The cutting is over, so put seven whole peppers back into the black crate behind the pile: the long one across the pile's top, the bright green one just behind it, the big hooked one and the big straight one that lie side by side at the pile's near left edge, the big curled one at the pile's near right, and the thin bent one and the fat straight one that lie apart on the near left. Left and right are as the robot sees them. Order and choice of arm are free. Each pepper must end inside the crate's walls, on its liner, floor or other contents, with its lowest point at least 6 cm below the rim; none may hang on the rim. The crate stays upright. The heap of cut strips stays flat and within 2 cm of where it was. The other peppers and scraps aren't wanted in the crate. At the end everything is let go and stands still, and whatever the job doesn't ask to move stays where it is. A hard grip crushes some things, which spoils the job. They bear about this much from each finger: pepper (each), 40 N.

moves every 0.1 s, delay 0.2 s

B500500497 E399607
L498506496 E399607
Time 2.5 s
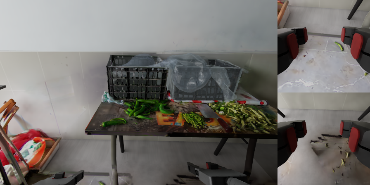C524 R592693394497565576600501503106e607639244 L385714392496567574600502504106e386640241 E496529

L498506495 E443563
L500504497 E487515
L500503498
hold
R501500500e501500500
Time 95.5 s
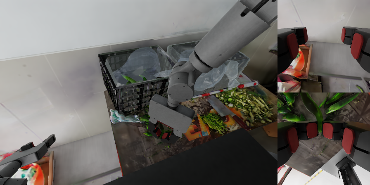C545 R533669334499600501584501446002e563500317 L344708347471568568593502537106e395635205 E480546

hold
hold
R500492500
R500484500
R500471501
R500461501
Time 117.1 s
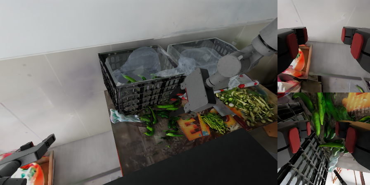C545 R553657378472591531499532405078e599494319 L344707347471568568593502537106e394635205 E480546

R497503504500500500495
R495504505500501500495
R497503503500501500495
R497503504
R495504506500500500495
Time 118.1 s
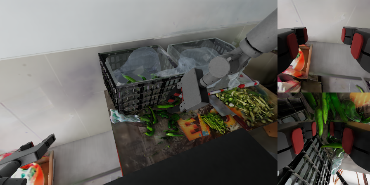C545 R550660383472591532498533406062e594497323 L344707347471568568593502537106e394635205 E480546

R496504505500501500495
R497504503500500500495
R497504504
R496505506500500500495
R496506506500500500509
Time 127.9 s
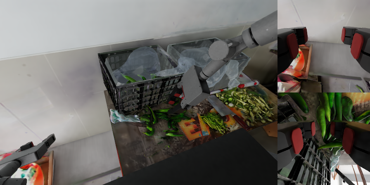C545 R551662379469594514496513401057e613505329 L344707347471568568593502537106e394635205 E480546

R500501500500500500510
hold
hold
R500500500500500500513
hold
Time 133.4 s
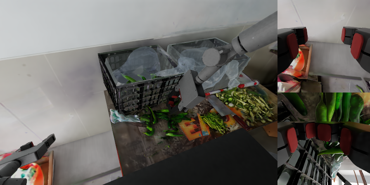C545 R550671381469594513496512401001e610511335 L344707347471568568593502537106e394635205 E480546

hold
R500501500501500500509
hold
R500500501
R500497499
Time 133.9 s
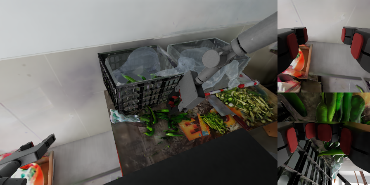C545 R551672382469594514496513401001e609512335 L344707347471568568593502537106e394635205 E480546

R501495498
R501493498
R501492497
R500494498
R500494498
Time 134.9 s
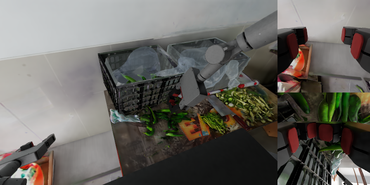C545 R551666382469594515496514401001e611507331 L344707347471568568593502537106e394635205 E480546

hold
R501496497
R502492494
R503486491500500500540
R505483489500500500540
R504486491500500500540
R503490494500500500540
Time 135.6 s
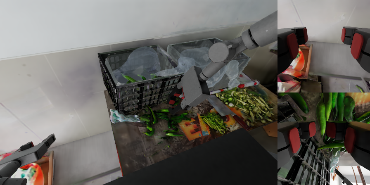C545 R552661378469594514497514401045e612504328 L344707347471568568593502537106e394635205 E480546

R501495497500500500540
R500499499500500500531
R500500500500500500515
hold
hold
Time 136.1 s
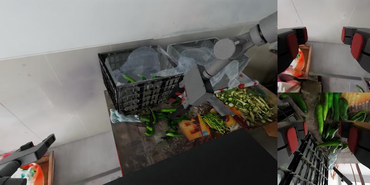C545 R553658376469594514497514401106e614502325 L344707347471568568593502537106e394635205 E480546

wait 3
R499502502500500500495
R497505504501501501495
R497506505501501501495
R496505507501501501495
R497506506501501500495
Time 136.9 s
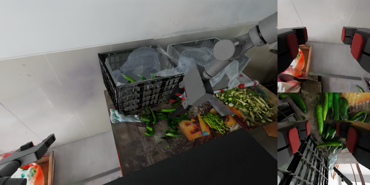C545 R552659377469594515496514401099e613502326 L344707347471568568593502537106e394635205 E480546

R497506506501501500495
R496506506501500501495
R496506506501500501495
R499508504501501500495
R499508503501501500495
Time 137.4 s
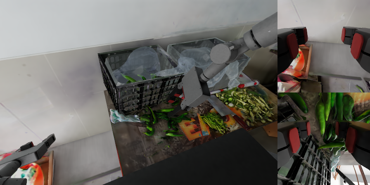C545 R551663379468593516494515401066e611504328 L344707347471568568593502537106e394635205 E480546

R499508504502500500495
R500507505503500500496
R500504506503501500495
R500501507502501500525
R500501508502500500495
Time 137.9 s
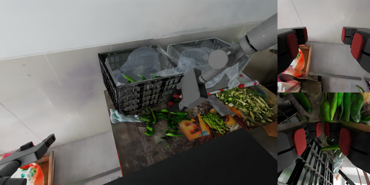C545 R550665383468592521493520402061e609506330 L344707347471568568593502537106e394635205 E480546

R500503508502500500513
R501505505501500500495
R501505503501500500516
R500506502501500500495
R500506501500500500518
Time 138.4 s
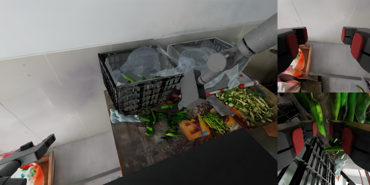C545 R550667385468592523492522403025e607506331 L344707347471568568593502537106e394635205 E480546

R500504500
R500501500500500500511
hold
hold
R500500500500500500510
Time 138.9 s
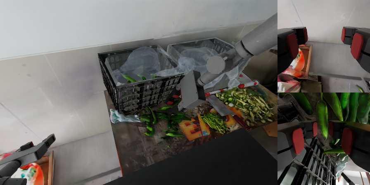C545 R551669386468592524492522403029e606508332 L344707347471568568593502537106e394635205 E480546

hold
hold
R500501500500500500507
hold
hold
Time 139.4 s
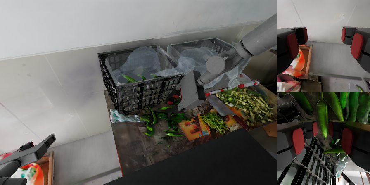C545 R551669385468592524492522403045e606508332 L344707347471568568593502537106e394635205 E480546

R500500500500500500506
R500500500500500500505
hold
hold
R500500500500500500508
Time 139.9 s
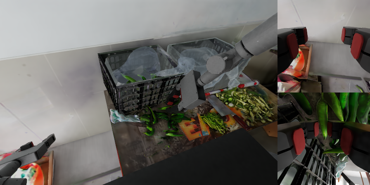C545 R551669385468592523492522403035e606508332 L344707347471568568593502537106e394635205 E480546

hold
hold
R500500500500500500513
hold
hold
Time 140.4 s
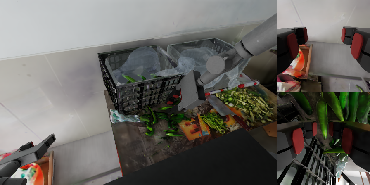C545 R551669385468592523492522403040e606508332 L344707347471568568593502537106e394635205 E480546

R500500500500500500513
hold
hold
R500501500500500500510
hold
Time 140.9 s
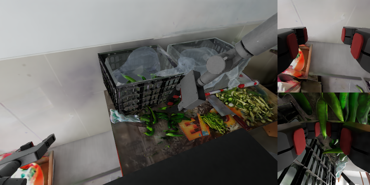C545 R551669385468592523492522403044e606508332 L344707347471568568593502537106e394635205 E480546

hold
R500500500500500500507
hold
hold
R500500500500500500506
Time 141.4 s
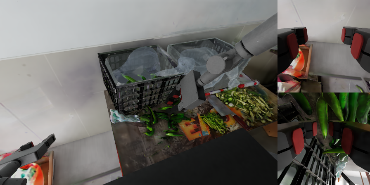C545 R551669385468592523492522403032e606508332 L344707347471568568593502537106e394635205 E480546

R500500500500500500508
hold
hold
R500500500500500500509
hold
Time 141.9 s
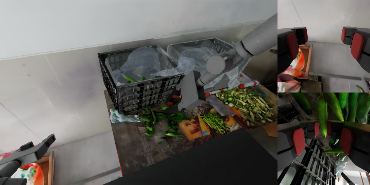C545 R551669385468592523492522403045e606508332 L344707347471568568593502537106e394635205 E480546

hold
R500501500500500500514
hold
hold
R500500500500500500511
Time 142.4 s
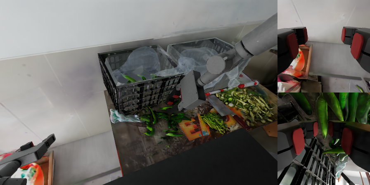C545 R551669385468592523492522403030e606508332 L344707347471568568593502537106e394635205 E480546

hold
hold
R500500500500500500509
hold
hold
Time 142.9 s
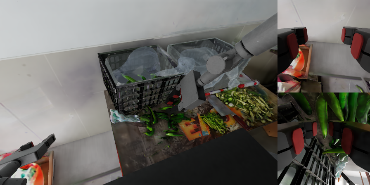C545 R551669385468592523492522403044e606508332 L344707347471568568593502537106e394635205 E480546

R500500500500500500507
hold
hold
R500501500500500500505
R500501499500500500508
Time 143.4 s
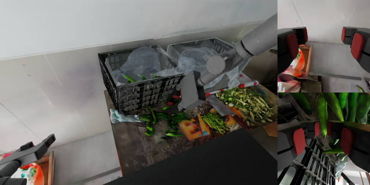C545 R551669385468592523492522403036e606508332 L344707347471568568593502537106e394635205 E480546

hold
hold
R500500500500500500511
hold
hold
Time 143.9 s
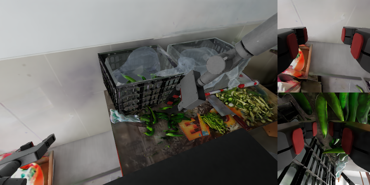C545 R550669385468592523492522403039e606508332 L344707347471568568593502537106e394635205 E480546

R500500500500500500515
hold
hold
R500500500500500500511
hold
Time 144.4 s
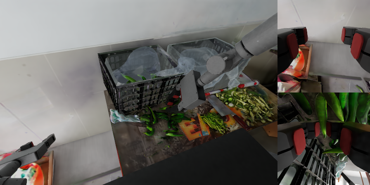C545 R550669385468592523492522403045e606508332 L344707347471568568593502537106e394635205 E480546

hold
R500500500500500500510
hold
hold
R500501500500500500507
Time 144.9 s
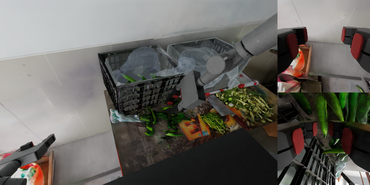C545 R550669385468592523492522403030e606508332 L344707347471568568593502537106e394635205 E480546

hold
hold
R500500500500500500506
R500500500500500500506
hold
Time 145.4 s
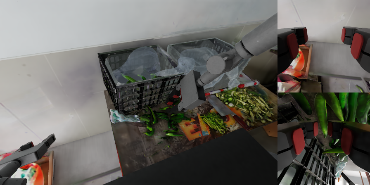C545 R550669385468592523492522403045e606508332 L344707347471568568593502537106e394635205 E480546

hold
R500500500500500500507
hold
hold
R500501500500500500512
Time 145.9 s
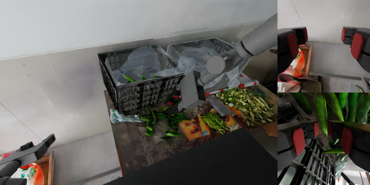C545 R550669385468592523492522403031e606508332 L344707347471568568593502537106e394635205 E480546

R501500500500500500508
R503500499499500499513
R503500498
R503500498499500499508
R503500499
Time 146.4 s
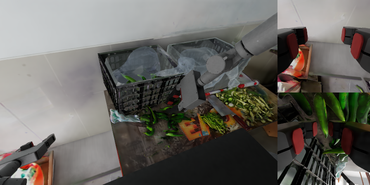C545 R551669385469592523492522403055e606507332 L344707347471568568593502537106e394635205 E480546

R503501499
R503501498499500500510
R503500498
R503500499
R503501499499499499512
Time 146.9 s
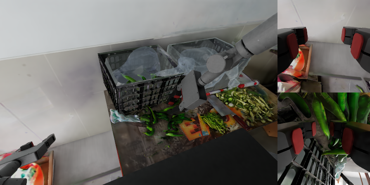C545 R553669384470593522492520402039e607507332 L344707347471568568593502537106e394635205 E480546

R503501498
R502501499
R502501498499500499506
R502501497498500499495
R502501496498500499506
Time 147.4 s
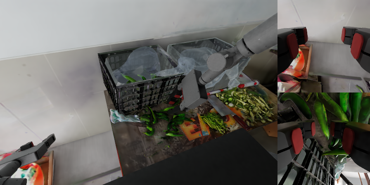C545 R554669384470593520493519402041e608507332 L344707347471568568593502537106e394635205 E480546

R501501496498500499500
R501501498
R501501498
R501501497498501499495
R500501497
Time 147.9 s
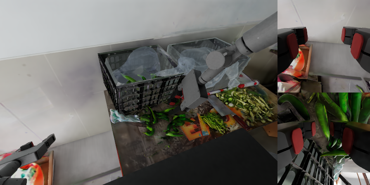C545 R554669383472594518494517402051e608508332 L344707347471568568593502537106e394635205 E480546

R500501496498500499510
R500501496498500498500
R500501497
R500501497498500499509
R501502497498500499495
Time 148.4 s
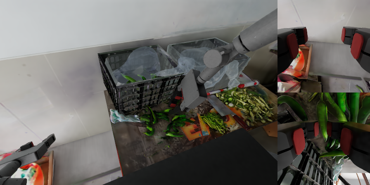C545 R554669381474595515494514401049e606508332 L344707347471568568593502537106e394635205 E480546

R501502497498500499500
R500502497498501499510
R500503498
R500503499
R500503499500500500507
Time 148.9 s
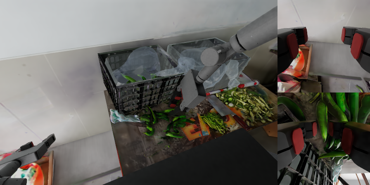C545 R555670380476596512493511401034e605508333 L344707347471568568593502537106e394635205 E480546

R500503500
R501503500
R501504499500500500506
R500500500
R500500500500500500505 B500500500
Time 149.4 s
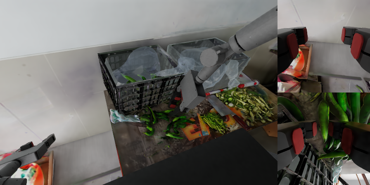C545 R555671380476596512493511401038e604508333 L344707347471568568593502537106e394635205 E480546

R501498497
R501497499
hold
hold
hold
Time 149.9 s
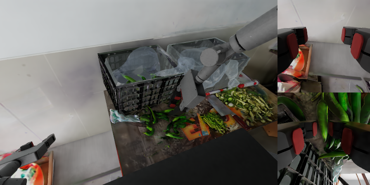C545 R555670380476596513493511401049e605508333 L344707347471568568593502537106e394635205 E480546

hold
R500500500500500500510
hold
hold
R500500500500500500513
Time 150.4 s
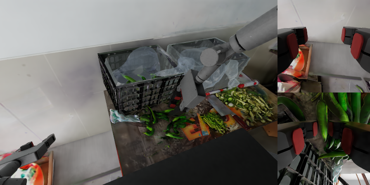C545 R555670380476596513493511401033e605508333 L344707347471568568593502537106e394635205 E480546

hold
hold
R500500500500500500510
hold
hold
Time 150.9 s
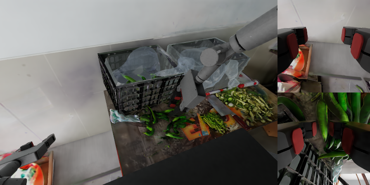C545 R555670380476596513493511401048e605508333 L344707347471568568593502537106e394635205 E480546

R500500500500500500506
hold
hold
hold
R500501500500500500511
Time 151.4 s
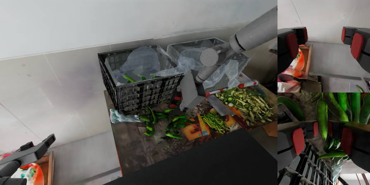C545 R555670380476596512493511401035e605508333 L344707347471568568593502537106e394635205 E480546

hold
hold
R500500500500500500513
hold
hold
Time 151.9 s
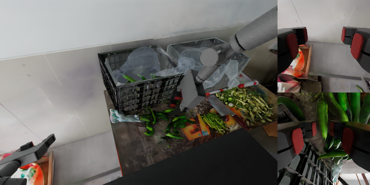C545 R555670380476596512493511401046e605508333 L344707347471568568593502537106e394635205 E480546

R500500500500500500509
hold
hold
R500500500500500500506
R500500500500500500505
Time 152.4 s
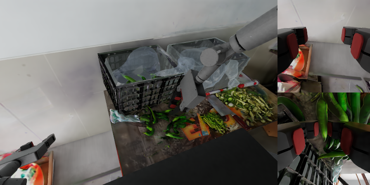C545 R555670380476596512493511401043e605508333 L344707347471568568593502537106e394635205 E480546

hold
hold
R500501500500500500509
hold
hold
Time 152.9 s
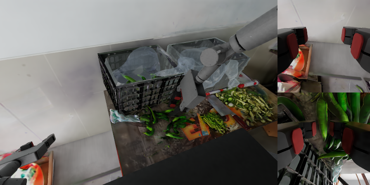C545 R555670380476596512493511401042e605508333 L344707347471568568593502537106e394635205 E480546

R500500499500500500513
hold
hold
R500500500500500500510
hold
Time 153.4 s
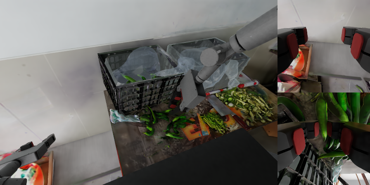C545 R555670380476596512493511401049e605508333 L344707347471568568593502537106e394635205 E480546

hold
R500500500500500500508
hold
hold
R500500500500500500506
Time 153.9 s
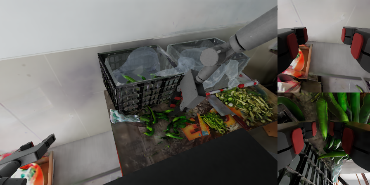C545 R555670380476596512493511401035e605508333 L344707347471568568593502537106e394635205 E480546

R500501500500500500505
hold
hold
R500500500500500500510
hold
